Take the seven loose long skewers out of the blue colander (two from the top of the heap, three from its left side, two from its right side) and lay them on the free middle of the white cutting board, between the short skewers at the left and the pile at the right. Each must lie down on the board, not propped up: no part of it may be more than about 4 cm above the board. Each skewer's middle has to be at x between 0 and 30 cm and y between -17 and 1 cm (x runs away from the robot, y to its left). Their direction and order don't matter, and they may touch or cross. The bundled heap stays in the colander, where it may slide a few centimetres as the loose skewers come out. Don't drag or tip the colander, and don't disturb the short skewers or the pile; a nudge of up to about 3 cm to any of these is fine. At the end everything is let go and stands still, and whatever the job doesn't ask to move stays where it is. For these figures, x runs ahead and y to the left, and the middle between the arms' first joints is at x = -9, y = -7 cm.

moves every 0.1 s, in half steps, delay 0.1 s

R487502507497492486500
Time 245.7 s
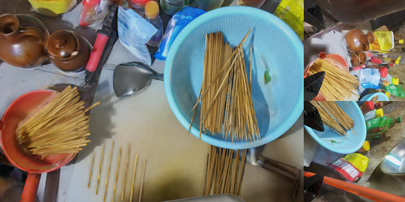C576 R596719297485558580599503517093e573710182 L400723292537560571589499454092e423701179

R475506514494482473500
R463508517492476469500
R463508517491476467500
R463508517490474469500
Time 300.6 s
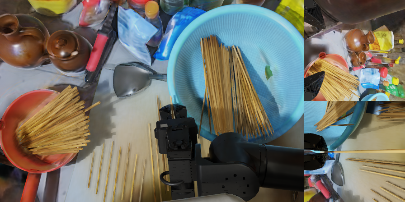C576 R511745307498579561400504491003e596683253 L400723292537560571589499454092e423701179

R451540456500500502498
R463550461
R475564464500500502498
R479568466
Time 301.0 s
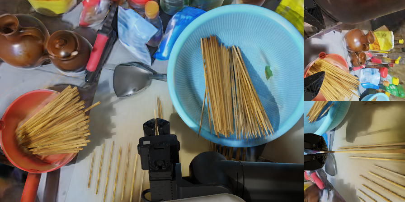C576 R503753300496578562400502492003e589690251 L400723292537560571589499454092e423701179

R488570471
R498574478500500502498
R504574480
R503556484
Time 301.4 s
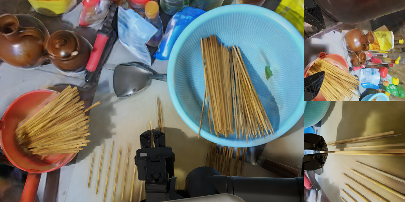C576 R501769295495578562400500492003e587696246 L400723292537560571589499454092e423701179

R499536492
R496514498500498500514
R496506498500498500511
R498502498500498500508
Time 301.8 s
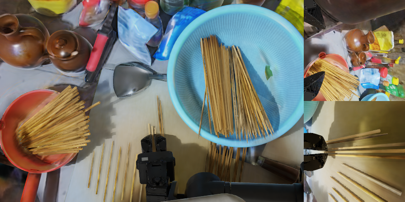C576 R501773295495578562400500492010e586698244 L400723292537560571589499454092e423701179

hold
hold
hold
hold
R500462498494500498500
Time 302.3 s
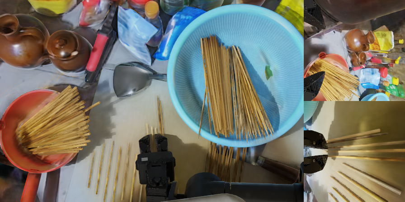C576 R501773294495578562400500492012e586697245 L400723292537560571589499454092e423701179

R502420498488502497500
R495430512
R497468516
R502496502
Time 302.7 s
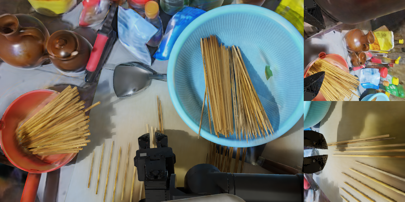C576 R501763294496581558400501492012e587694248 L400723292537560571589499454092e423701179

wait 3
R516464505486500495500
R530430506475502490500
R538416529477504492500
R544436526475504492500
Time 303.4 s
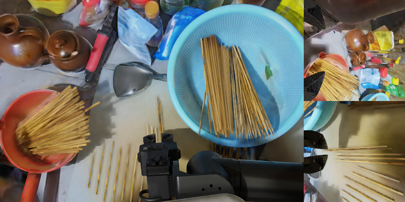C576 R506754293502590544400506492012e589688253 L400723292537560571589499454092e423701179

R554454524473504490500
R556460525473504490500
R560468525471506490500e517430541
R560474525471506490500e513426541
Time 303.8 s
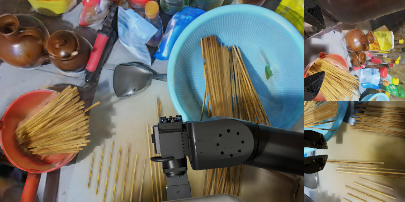C576 R517747294509597521401511492012e592679260 L400723292537560571589499454092e423701179

R562478529477504488500
R553486520479504490500
R541490515483504493500e500450524
R521494514490502495500e498450524
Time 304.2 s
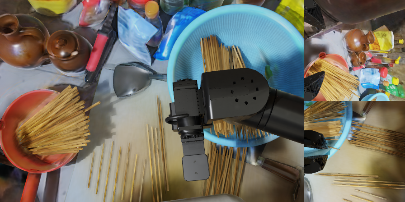C576 R526745297515599506401515492012e593669265 L400723292537560571589499454092e423701179

R521494514494500494500
R520496506490500495500
R519494508490502495500
R515494507494502498500e495460516
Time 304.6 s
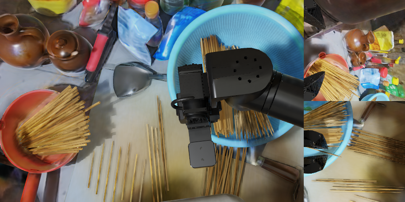C576 R531743298518598498402518491012e593662268 L400723292537560571589499454092e423701179

R510496505494500498500e495456518
R517494509496500496500
R513498507496500496500
R512498505494500498500
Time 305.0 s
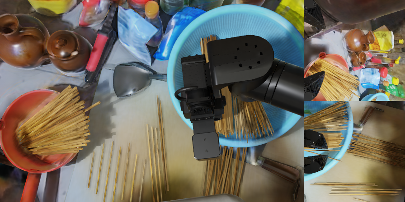C576 R534743299520598494402519491012e592657270 L400723292537560571589499454092e423701179

R508498505e491470511
R504498504e493470509
R504498504
hold
